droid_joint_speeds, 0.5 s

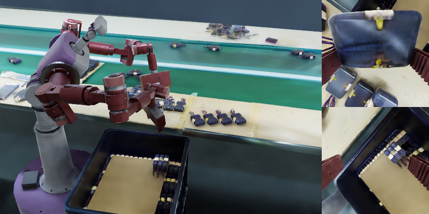R joints 66 52 -26 -105 106 52 36, 430 -200 99, 13 36 -93, 43 -86 -27, 92. L joints -31 86 -20 -91 -73 84 -7, 474 -26 115, 10 -40 -91, -96 -27 1, 87. Camera 266 -1612 1173, 11 82 -56, 99 -14 0

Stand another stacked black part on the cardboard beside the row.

[-0.36, -0.55, 0.28, -0.24, 0.08, -0.59, -1.81, 0.00, 0.06, 0.34, -0.20, 0.85, -0.67, -0.13, 1.75, 0.51]
